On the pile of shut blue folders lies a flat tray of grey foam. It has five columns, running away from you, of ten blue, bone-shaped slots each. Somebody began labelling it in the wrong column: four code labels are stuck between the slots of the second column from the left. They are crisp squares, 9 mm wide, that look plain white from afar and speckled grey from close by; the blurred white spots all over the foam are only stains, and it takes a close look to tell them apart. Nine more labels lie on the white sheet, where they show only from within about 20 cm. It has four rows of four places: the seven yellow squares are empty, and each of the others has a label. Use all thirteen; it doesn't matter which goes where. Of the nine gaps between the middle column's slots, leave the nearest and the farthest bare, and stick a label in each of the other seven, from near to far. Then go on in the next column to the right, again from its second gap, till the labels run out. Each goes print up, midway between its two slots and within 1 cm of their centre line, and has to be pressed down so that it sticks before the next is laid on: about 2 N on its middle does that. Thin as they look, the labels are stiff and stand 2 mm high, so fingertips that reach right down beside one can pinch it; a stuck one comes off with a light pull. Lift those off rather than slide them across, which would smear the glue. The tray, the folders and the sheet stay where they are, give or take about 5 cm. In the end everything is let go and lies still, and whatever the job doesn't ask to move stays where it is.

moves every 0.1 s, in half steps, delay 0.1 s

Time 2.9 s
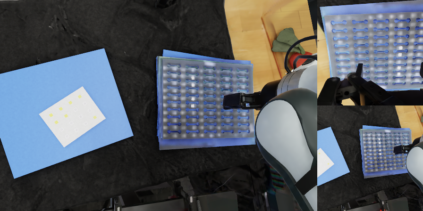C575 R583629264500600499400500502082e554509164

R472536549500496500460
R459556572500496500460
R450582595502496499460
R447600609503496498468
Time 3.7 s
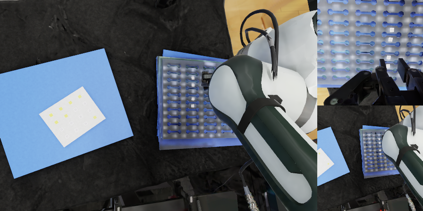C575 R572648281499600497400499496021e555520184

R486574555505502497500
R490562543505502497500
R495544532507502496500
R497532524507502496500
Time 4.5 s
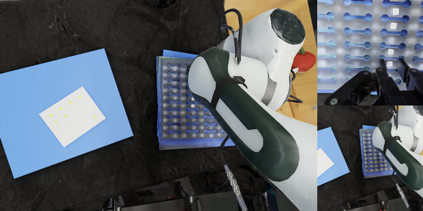C575 R570662288498600497400498495021e556529195

R497504514507502496500
R496504512507502496500
R496504512507502496500
R496504508505502497500
hold
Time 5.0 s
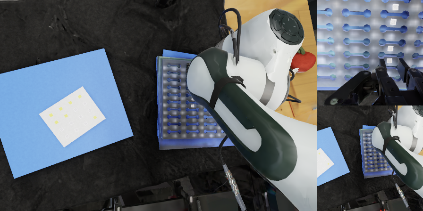C575 R570662290499600499400499496021e556529195

hold
R502500496
R503498493
R501498494
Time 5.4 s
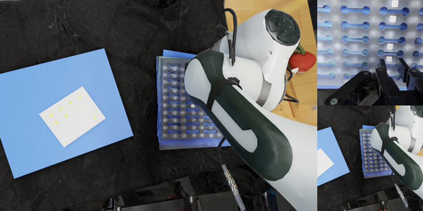C575 R569663290500600500400500496021e556529196

R501498494
R502496496
R502496496
R501494497
R501494497
R501494497
R501496497
R501496497
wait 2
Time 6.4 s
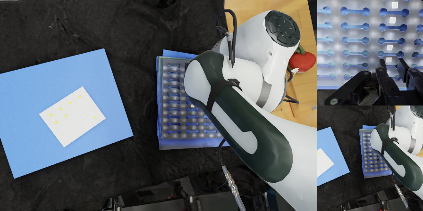C575 R569663290500600500400500496021e556529195

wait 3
R501506502
R502512503
R503514505
R502520506
R502526506
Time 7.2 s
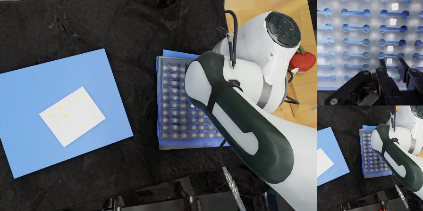C575 R570663289500600500400500497021e556529195

R501528509
R501532509
R502534511
R502532511
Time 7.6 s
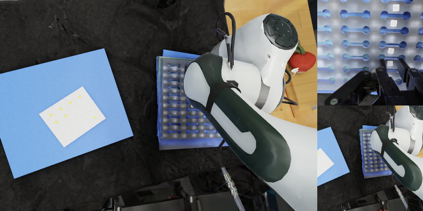C575 R570665289500600499400500497021e556529196

R500534512
R502534513
R500500500
hold
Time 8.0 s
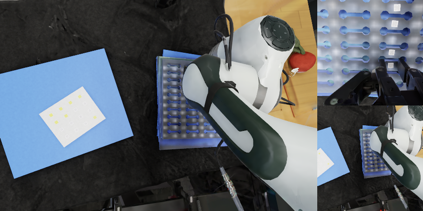C575 R570666289500600499400500497021e556530196

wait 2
R500502500500500500493
R500504500500500500493
R500504500500500500481
R498504501500500500486
R498504501500500500488
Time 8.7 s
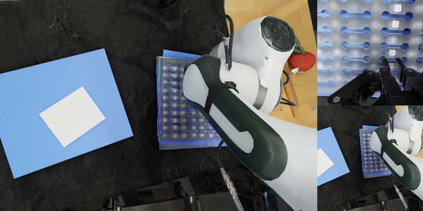C575 R570666289500600500400500497009e557530196

R498504501500500500494
R498504501500500500494
R498504501500500500494
R498504501
R498504501
R498504501
R498504501
R498488501
R498470501
R510452472
R523436444500502500494
R538438401498504501494
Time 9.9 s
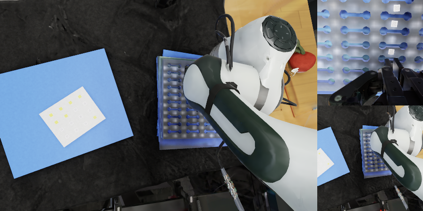C575 R570664288500600500400500497006e557528194

R551446371498506501494
R554462359
R552476361501502502494
R542492379503502501494
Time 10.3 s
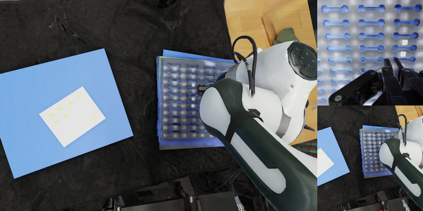C575 R577659272500600499400500500006e558521185

R535500396
R523512425
R516518451
R510516475
